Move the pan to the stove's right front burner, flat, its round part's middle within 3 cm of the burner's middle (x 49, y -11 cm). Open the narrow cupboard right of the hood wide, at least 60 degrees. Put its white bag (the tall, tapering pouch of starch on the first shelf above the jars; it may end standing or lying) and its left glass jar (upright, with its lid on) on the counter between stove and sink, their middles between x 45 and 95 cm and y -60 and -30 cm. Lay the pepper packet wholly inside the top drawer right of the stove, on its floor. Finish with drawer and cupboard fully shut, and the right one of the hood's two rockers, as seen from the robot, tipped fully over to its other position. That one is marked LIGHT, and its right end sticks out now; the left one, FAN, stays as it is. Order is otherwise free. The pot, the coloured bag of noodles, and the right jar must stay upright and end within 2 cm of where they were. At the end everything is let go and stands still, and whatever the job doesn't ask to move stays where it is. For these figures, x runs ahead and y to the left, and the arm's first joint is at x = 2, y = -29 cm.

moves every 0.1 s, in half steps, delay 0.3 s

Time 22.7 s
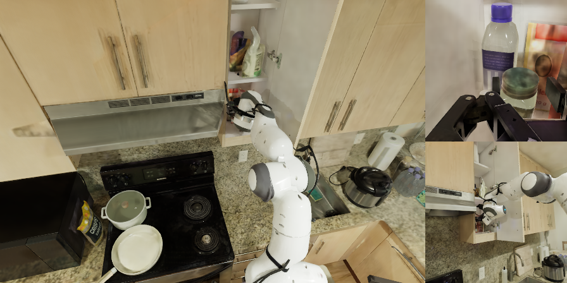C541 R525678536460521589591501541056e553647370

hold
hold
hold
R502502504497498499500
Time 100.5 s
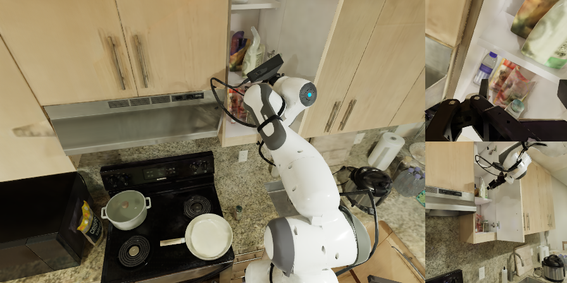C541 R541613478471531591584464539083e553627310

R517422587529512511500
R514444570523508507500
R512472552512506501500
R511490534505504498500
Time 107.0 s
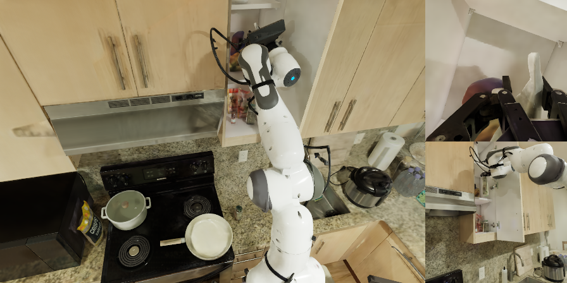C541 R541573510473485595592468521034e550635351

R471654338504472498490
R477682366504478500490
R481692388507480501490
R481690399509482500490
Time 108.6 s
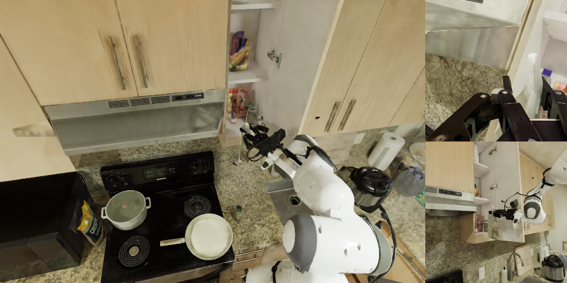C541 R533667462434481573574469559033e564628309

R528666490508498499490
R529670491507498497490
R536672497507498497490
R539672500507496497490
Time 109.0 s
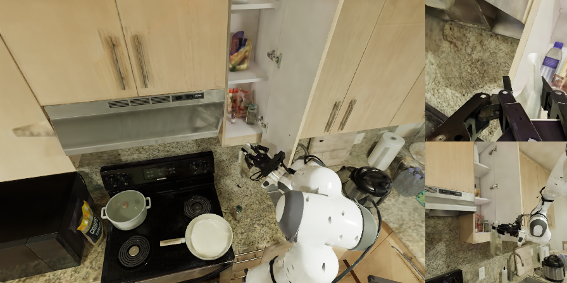C541 R537694458433479571573470561033e563628324

R548672509507496497490
R554672518508498494490
R561672523508498494490e511640681
R562670527508498494490e523654663
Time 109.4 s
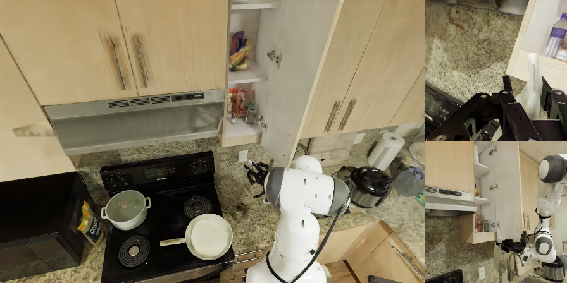C541 R542721455432478570573471562033e561635350

R566670530509498496490
R569668531509498496490
R569666533510498498490
R568664535511500500490
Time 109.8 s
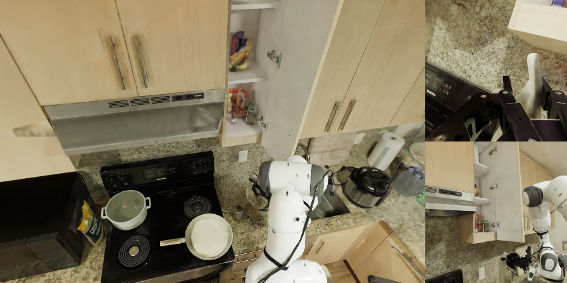C541 R552747456431480570572470563033e563653375

R566664536512502501490
R565664539510504502490e581680534
R560656537509504505490e579670515
R558644537509506505490
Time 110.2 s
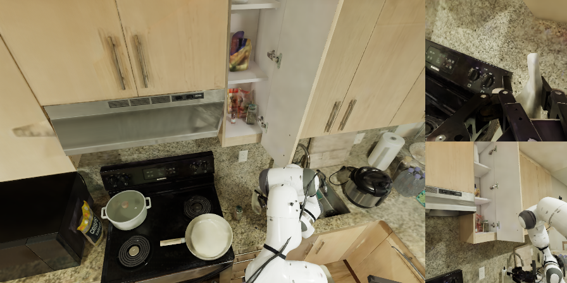C541 R563774457430482569571471564033e570678390

R549622537509506505490
R541602538508506503490
R529574540508506503490
R520552539505506502490
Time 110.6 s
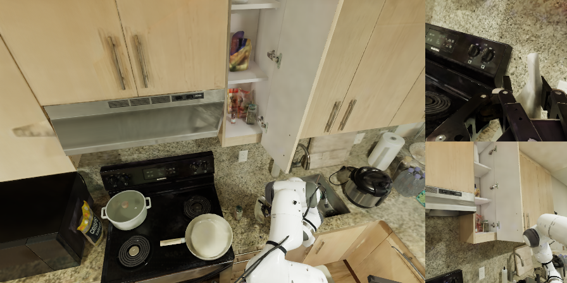C541 R571799458431481569572474564032e580702394

R515536539505506502490
R515528539505506502490e524536485
R515526537503508501490e528532483
R516528535503508501490
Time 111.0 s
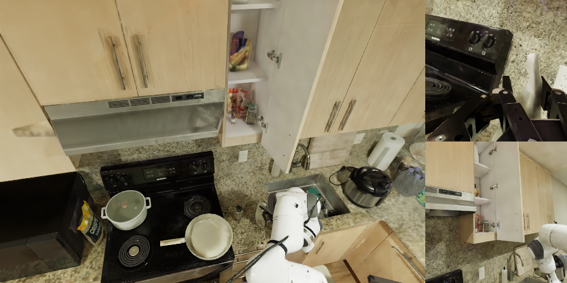C541 R574813458431479569572474564032e584717392

R513526529503506501490
R512526527
R508516527
R508504527
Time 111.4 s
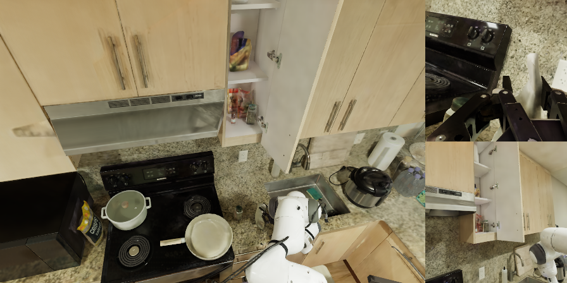C541 R575819460432478570573474563032e586723391

R507504525502504495490
R508504523502506495490
R508504523500506496490
R508504523500506496490
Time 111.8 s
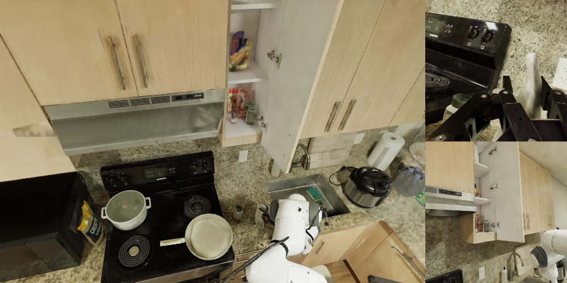C541 R575821460432477569573475564032e587727389

R507504521500506496490
R507502516500504496490
R505502511
R502500505
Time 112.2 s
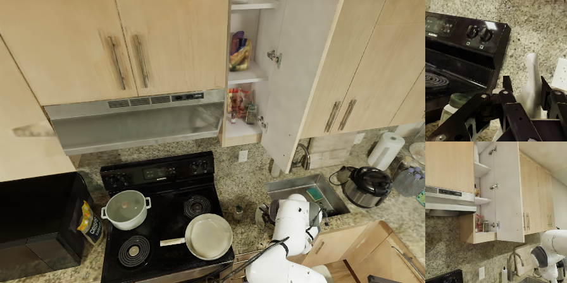C541 R576821461432477569573475563032e588727389

hold
hold
hold
R502500499499502498540
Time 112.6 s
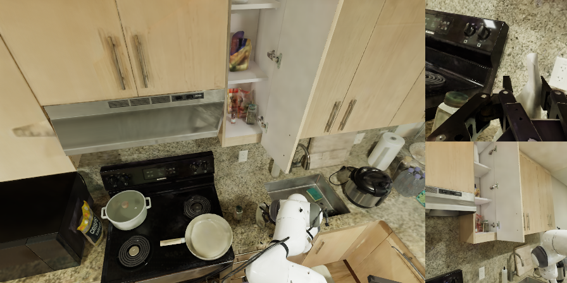C541 R576821463432477570573474563032e588727389

R502500499499502498540
R503502497499502498540
R502498495500502500532
R520500476501500502522
R535504456502500504513e535508480
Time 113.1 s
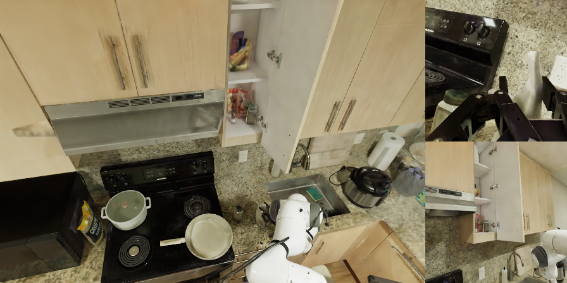C541 R577822463432478570574473562045e588727389

R556500435e548504474
R569494419501496502500
R572446431497494499500
R564398443495488498500
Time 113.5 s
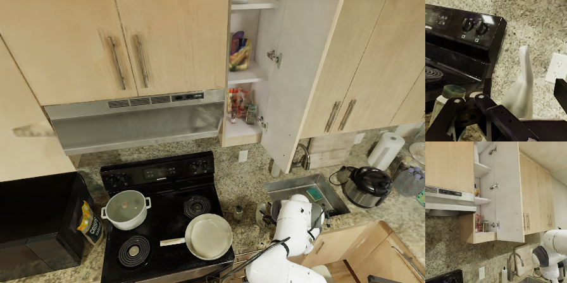C541 R580823461433480572574473561072e591727388

R557348461490486493500e516350511
R552316474488484492500e504316509
R551294482484484494500
R548292481480486496500
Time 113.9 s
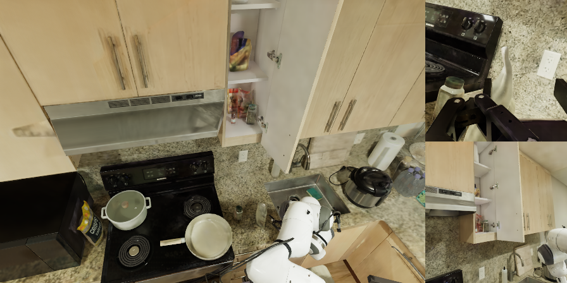C541 R593819453432483572573471562072e597722385

R538296483479490496493
R526300484479492498493
R509302491480492500476
R498304496481494502480e452330451
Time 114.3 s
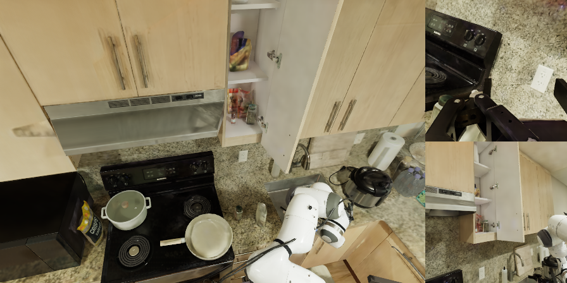C541 R605793452426491567566469569072e599699385

R490304502483494501466e449338440
R488302503484496503475
R486300504485496505467
R485302505485496505477
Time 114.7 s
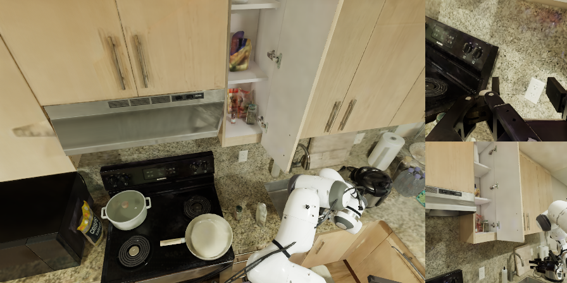C541 R611765452424498565562471573051e594676380

R479304503485496505471
R475306503486496504481
R466306502486496504487
R459306501487496506492
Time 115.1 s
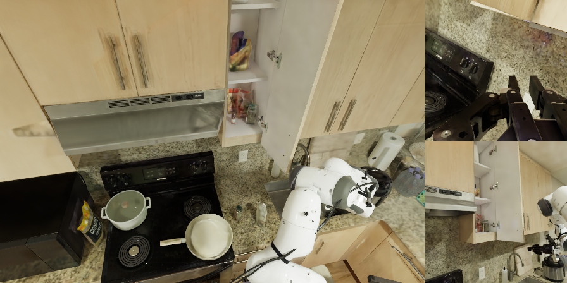C541 R613736455423502563561474575016e588657370

R452308500487496506500
R446310498487496506500
R444312497489496505500
R444314497489494505500
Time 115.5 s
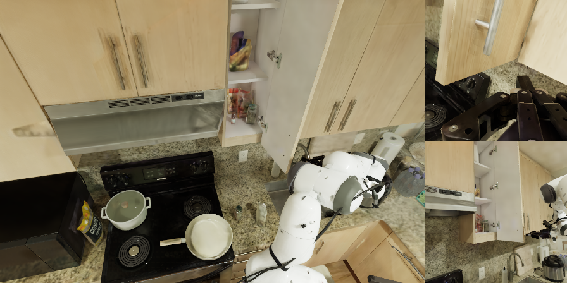C541 R611708457422505563560476576000e581643359

R446316498489494505500
R448318501488494503500
R450338501488494503500
R447358500487494501500
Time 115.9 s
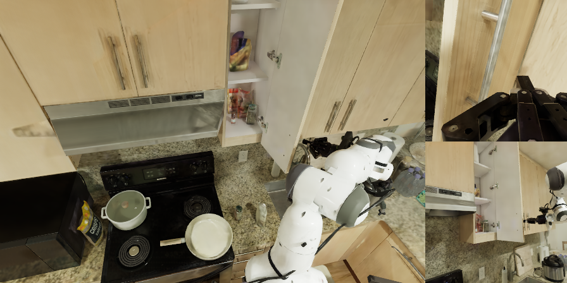C541 R606679459422506562560477577000e574634345

R438398495487492501500
R432428489487492501500
R423454484487492501500
R419468479487492501500
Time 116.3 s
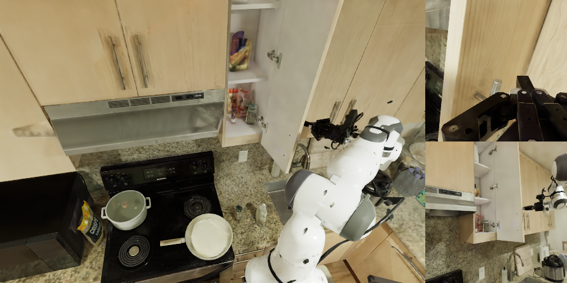C541 R600655459422508562559478578000e571630334

R412476474490494502500
R407480469491496504500
R391484468491504504500
R374486464492508506500
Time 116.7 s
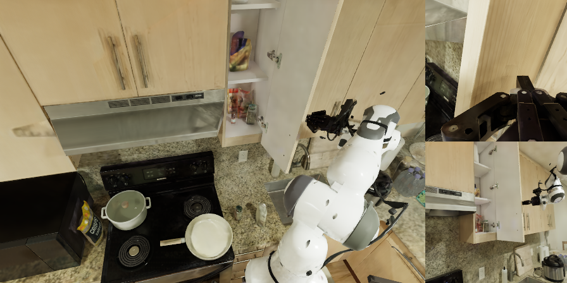C541 R592646459421511560557478579000e568629327

R356486466492512506500
R344488469492514506500
R343490478492516506500
R346492490493516508500
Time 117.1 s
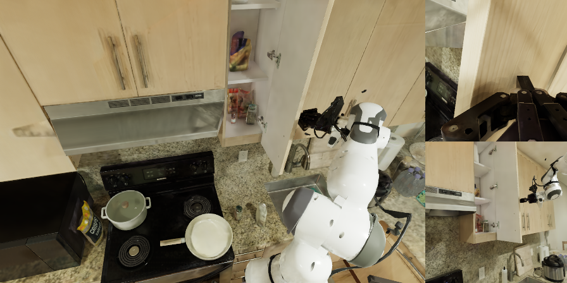C541 R580644458425514564561478576000e565627316

R358492506493518510500
R371494520494518511500
R387494535492518512500
R400494545492516512500
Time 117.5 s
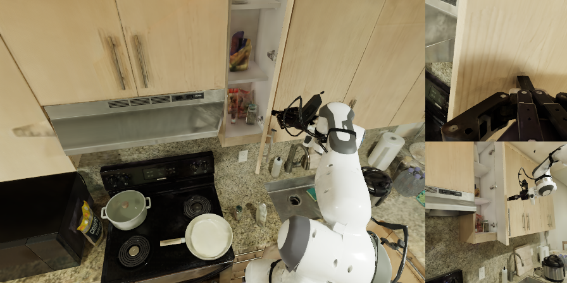C541 R559641459432516572568477569000e559628302

R411492555492514512500
R418492565494514511500
R419488578495514513500
R418486585493514514500
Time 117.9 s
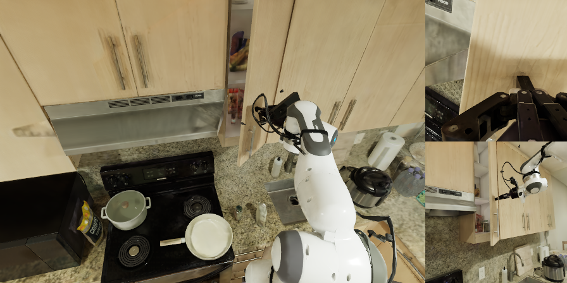C541 R543640464441517579576477561000e556629299

R397482568490508517500
R379480548488504518500
R360476519487500521500
R348474498486498524500
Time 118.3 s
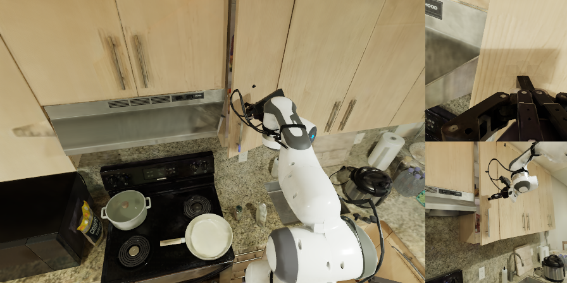C541 R533639472450518584581477553000e553628303

R342474485485496524500
R340476480484494523500
R342478481484494523500
R345482482483494521500
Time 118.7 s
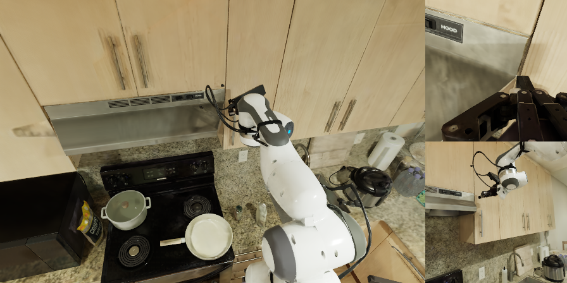C541 R514636473451519585584483552000e551628307

R361490492485494520500
R374496502486494517500
R398502513487496515500
R417506520488496512500
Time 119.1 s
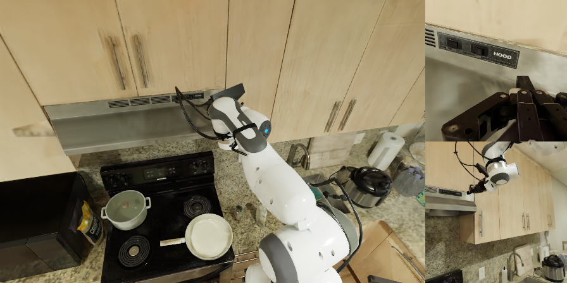C541 R491632467449520584584491553000e548628306

R444506521490496511500
R463506521491496510500
R478504519491496510500
R481502515493496510500
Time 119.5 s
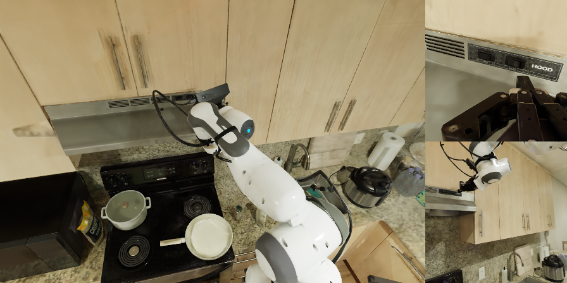C541 R478632465448521583584494554000e546628309

R480502513493496510500
R480504513493494510500
R481504511493494508500
R484504507494496507500
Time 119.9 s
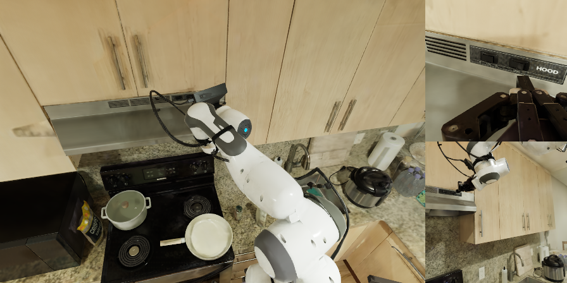C541 R477632466449521583584495553000e546628311

R490502502495496504500
R495500498
R498498496
R501498497
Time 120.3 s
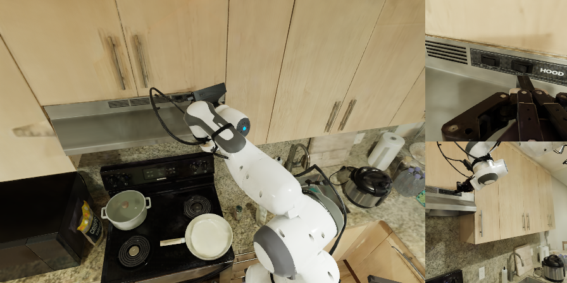C541 R475633468447521582584499554000e546627314

R503500497
R502500495
R502500495
R502502495
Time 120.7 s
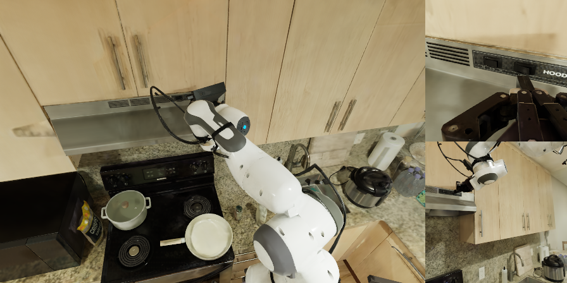C541 R474632468446521582583501555000e546627314

R502502495
R503502497
R503502497
R503502497
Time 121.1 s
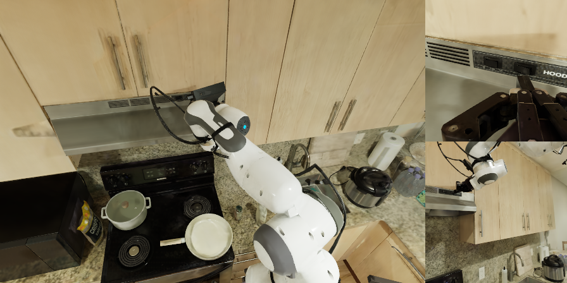C541 R474632468446521581583500555000e546627314

R503504497
R503504497
R503504497
R501504497
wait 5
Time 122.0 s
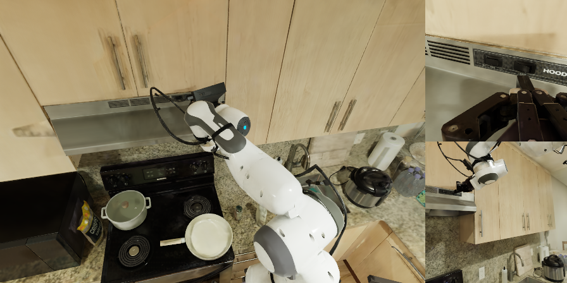C541 R474633468446521581583500555000e546627314

R498498505
R494500511
R494500516
R492500521
R490500526
R486498528
R486496533
R483494536
R482492534
R484492533
R487490534
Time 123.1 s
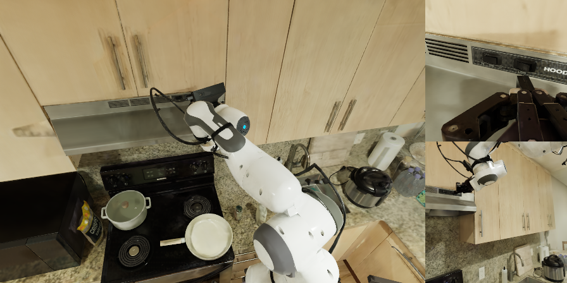C541 R474634469446522581583500555000e546627315

R489490534
R490490535
R491490535
R491490535
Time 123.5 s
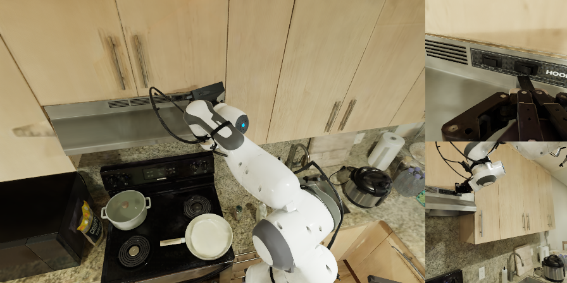C541 R473634471445523581583500556000e546627317

R491490535
R491490535
R492490536
R494490536
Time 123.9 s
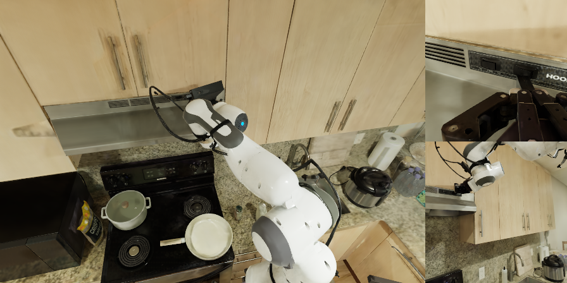C541 R472634473445523581583500556000e545627319

R495490537
R494490540
R493490538
R500500500500500500500
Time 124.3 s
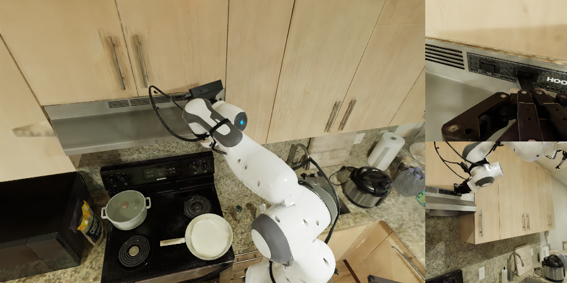C541 R472634474445523580583500556000e545628321

hold
hold
hold
R504500480
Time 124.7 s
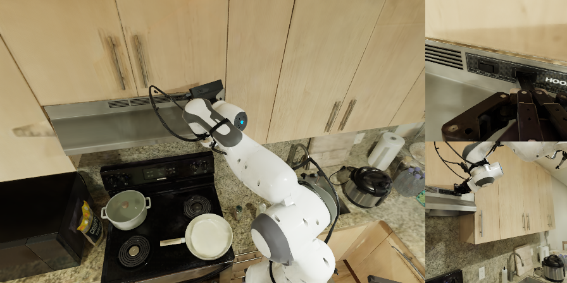C541 R472634474445523580583500556000e545628320

R509500461
R514500434500500500537
R517500416500500500537
R521500410502500499540
R521502410502500499540
R519504426501500497540
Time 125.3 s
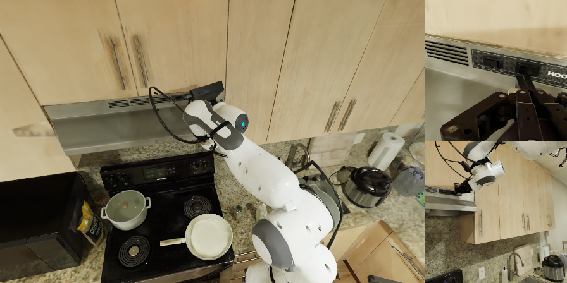C541 R472634470445523580583501556007e545628316

R515504441501500497540
R510504465500500500540
R507504482500500500539
R503502492499500503529
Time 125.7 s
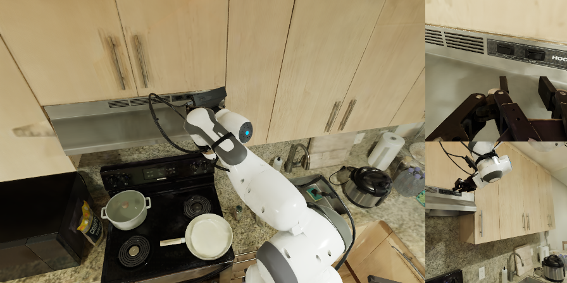C541 R475634458445523581583500556045e546628304

R501500497499500503520
R500498500499500503510
hold
R499496498
